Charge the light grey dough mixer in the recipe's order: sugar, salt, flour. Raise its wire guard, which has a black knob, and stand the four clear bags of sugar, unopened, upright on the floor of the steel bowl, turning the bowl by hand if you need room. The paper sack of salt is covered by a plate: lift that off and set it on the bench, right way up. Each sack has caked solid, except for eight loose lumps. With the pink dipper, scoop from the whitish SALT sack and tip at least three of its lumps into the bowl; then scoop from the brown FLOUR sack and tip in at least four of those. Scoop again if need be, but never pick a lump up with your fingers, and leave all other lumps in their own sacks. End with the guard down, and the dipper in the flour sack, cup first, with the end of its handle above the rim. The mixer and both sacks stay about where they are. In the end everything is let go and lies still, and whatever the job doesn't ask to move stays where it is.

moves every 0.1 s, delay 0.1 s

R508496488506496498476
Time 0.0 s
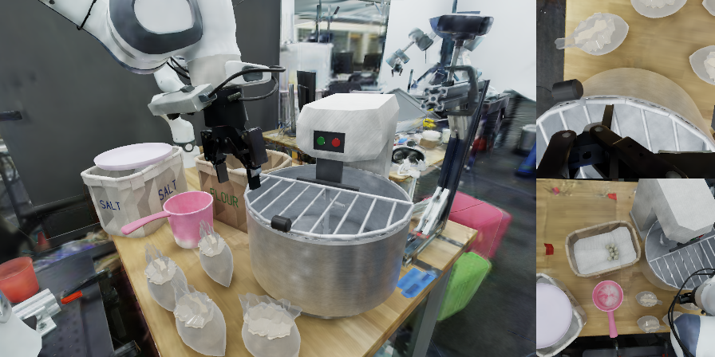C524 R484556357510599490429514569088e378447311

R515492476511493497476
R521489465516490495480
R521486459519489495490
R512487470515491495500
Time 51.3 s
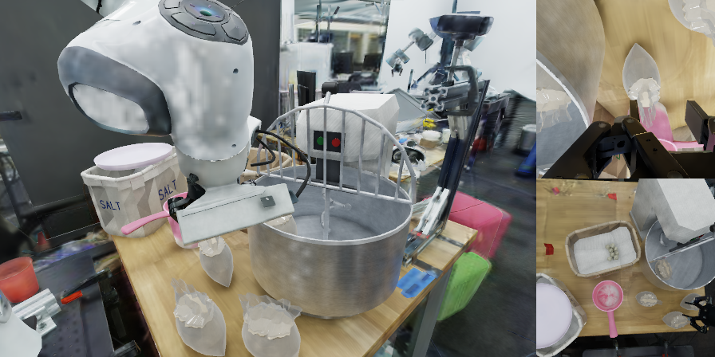C524 R472571347483588544409503459048e384448302

R474523467496475500500
R477519472496478500500
R483513479497485500500
R485511482497487500500
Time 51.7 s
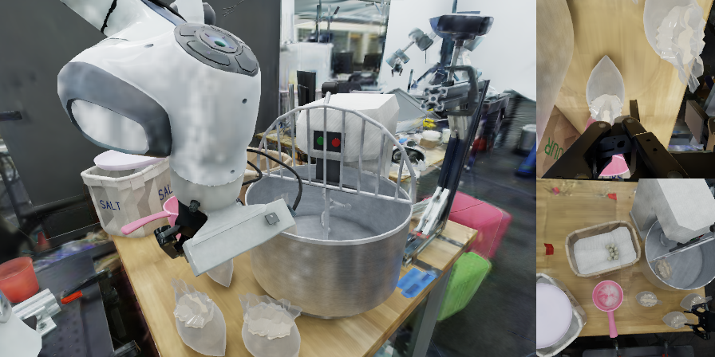C524 R467577340474589537420502440048e387448304

R486509483498488500500
R485509483498488500500
R486508483498490500500
R486508484498490500500
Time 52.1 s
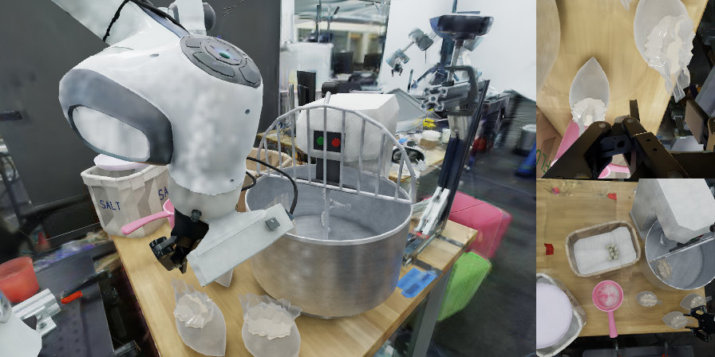C524 R464580337471590533427502432048e388448305

R487507485498491500500
R487507486498491501500
R488506486498492501500
R490504488498494501500
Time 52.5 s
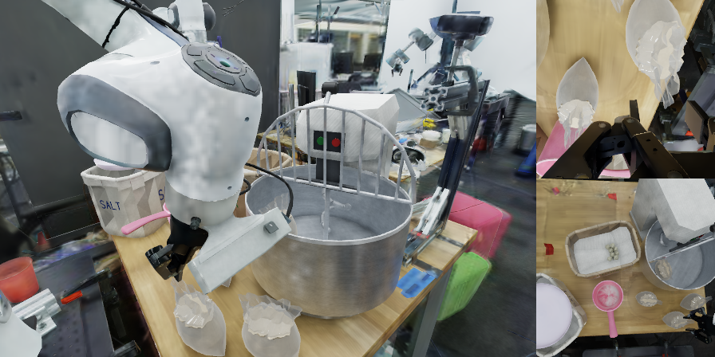C524 R463581335469590531431501427048e388448305

R491503490498495500500
R492502491498496500500
R492501492498497500500
R493501493499497500500
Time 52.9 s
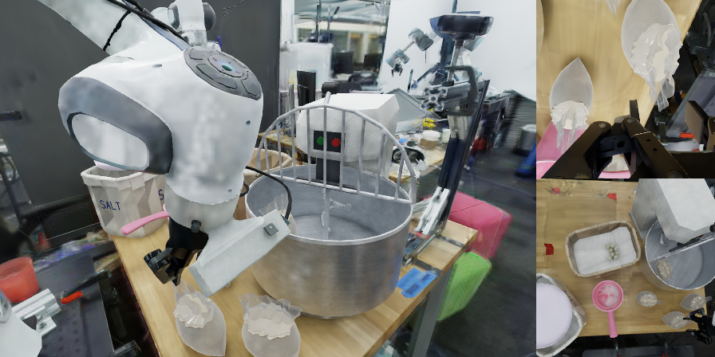C524 R462582334468590529433501426048e389448306

R493501493499497500500
R493500494
R495499496
R497498499
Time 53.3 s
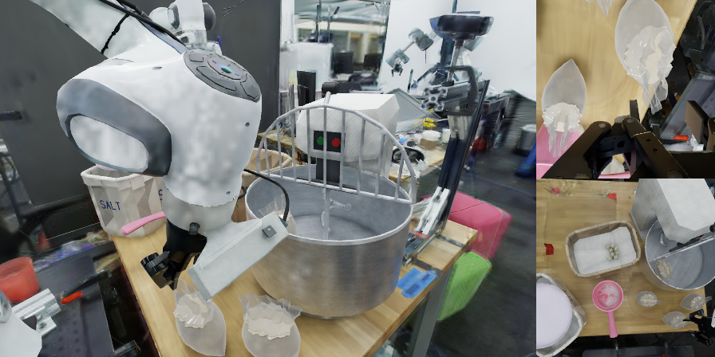C524 R461583332467591527435499424048e389448305

R498497501
R499497501
R500498501
hold
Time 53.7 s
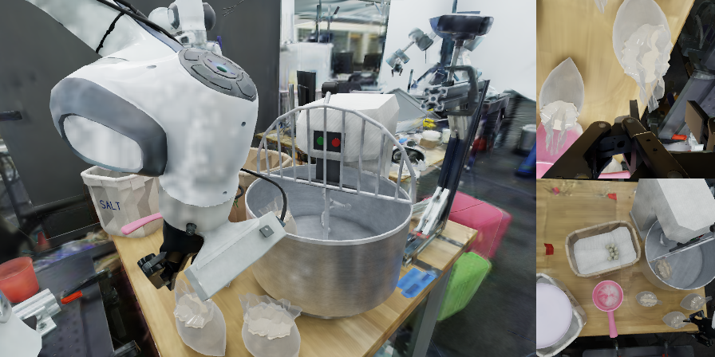C524 R460583332468590528435500424048e388448305

hold
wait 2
R501513500
R501523501
R502530501
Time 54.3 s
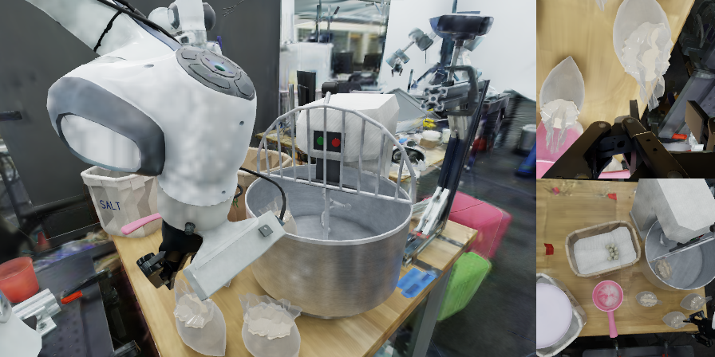C524 R460583332467590528435500424048e388448305

R505528502
R507527503
R508525504499501499500
R509523504
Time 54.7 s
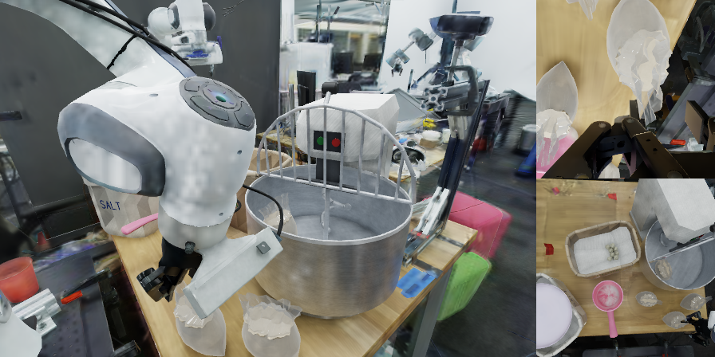C524 R458589331466590528436499423048e392449308

R508521503
R508519503
R509518503
R509517503
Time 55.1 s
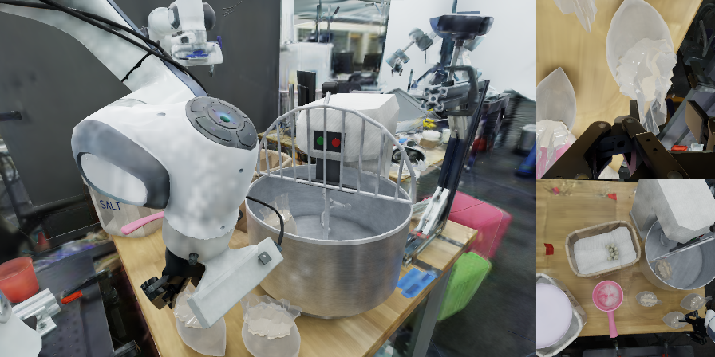C524 R458593332466590527436499423048e396449312

R509517503
R509515502
R509512502
R509509502
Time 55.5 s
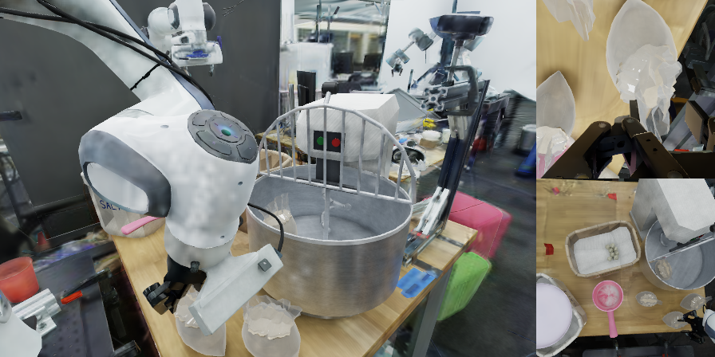C524 R458596332466590528436499423048e399450314

R510507502499501498460
R510506502499502498460
R508505502499501499460
R506504501499501500466
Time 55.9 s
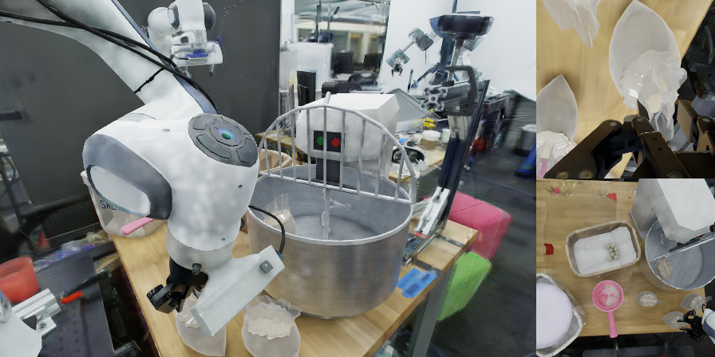C524 R459597332467590528435500424029e400450315

R504502500499500500476
R502501499499500500486
R500501498499500500486
R500501498499500500486
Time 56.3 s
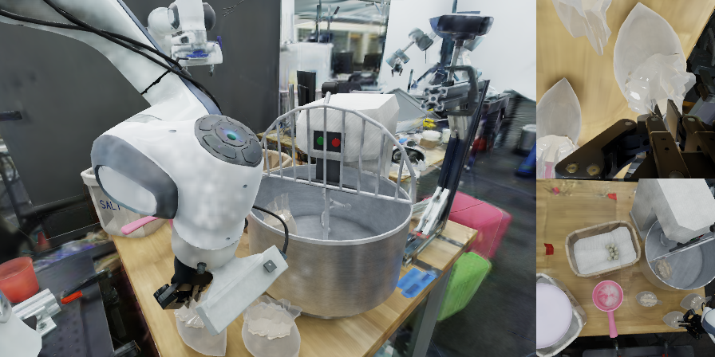C524 R461598333467591527435499424014e401450317

R500501498
R500501498
R500501498
R500501498
R500501498
R500501498
R500501498
R500501498
R500501498
R500501498
R500501498
R500501498
R500501498
R500501498
R500501498
R500501498
R500501498
R500488498
R500475498
R500458499500504500490
R499441503502509500490
R497421508505517500490
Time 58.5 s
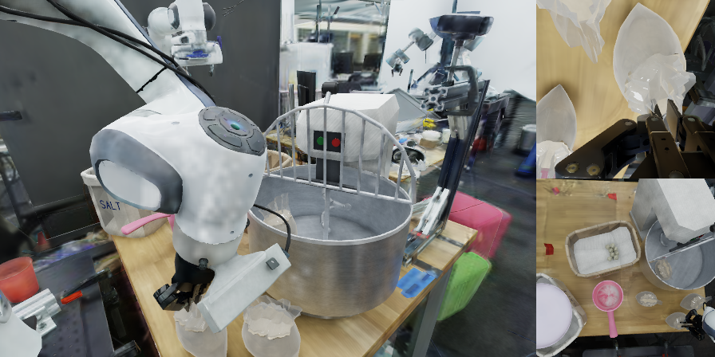C524 R462596330468592523435496424014e399450314

R495408509506523499490
R493424509506519499490
R491421508506520498490
R489420508505522499490
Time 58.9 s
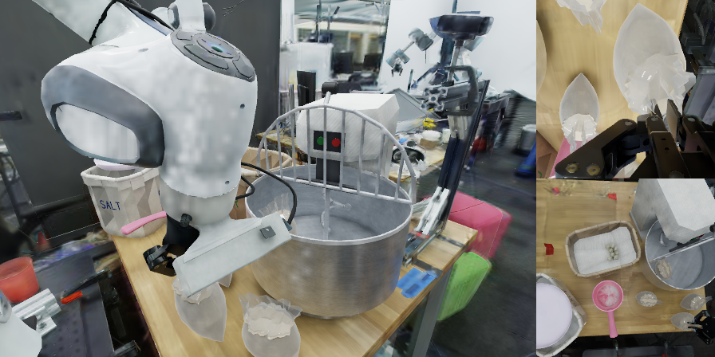C524 R464578331473592529422497438014e384449302

R488415507503525500490
R488410505503527499490
R489429503502519499490
R492431502502520498490
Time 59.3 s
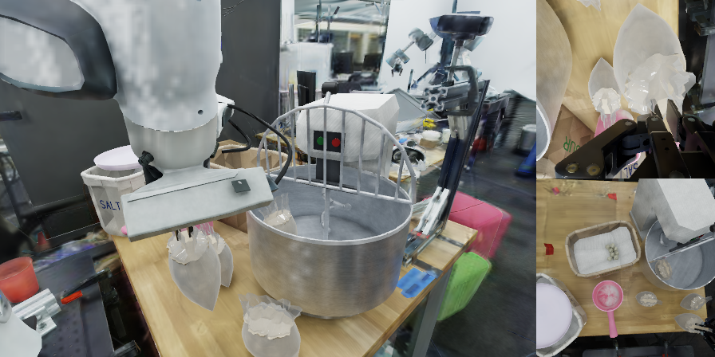C524 R464559333481591537409498458014e368451294

R495432502501522499490
R505434506500525500490
R513435510501527500490
R523445515501527500490
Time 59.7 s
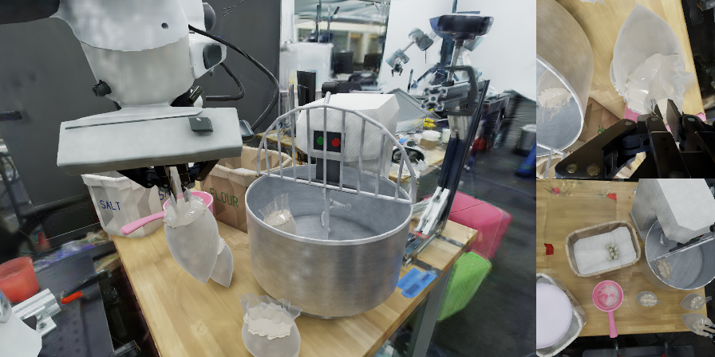C524 R466544333491591540402499479014e357454291

R530455518502526500490
R528467517502521500490
R533476517502519500490
R538482518502519500490
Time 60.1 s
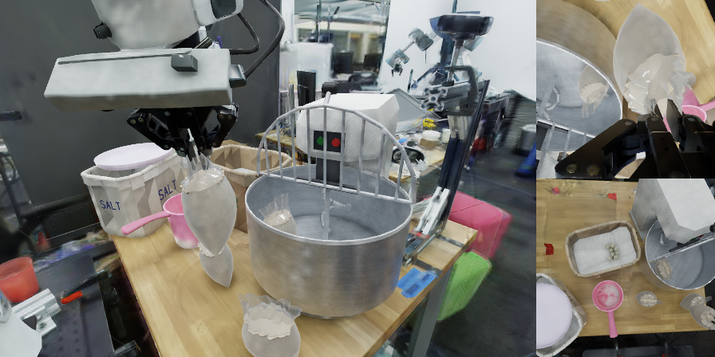C524 R474535337500591541400499502014e357454293

R543484520502520500490
R546484522502520500490
R547484523502520500490
R548483524502520500490
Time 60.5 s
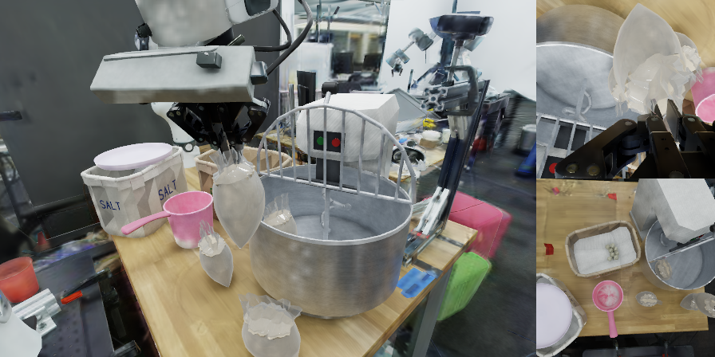C524 R486535341508591540402499521014e364451298

R549483525502519500490
R549482525502519500490
R550482526502520499490
R550482526503520499490
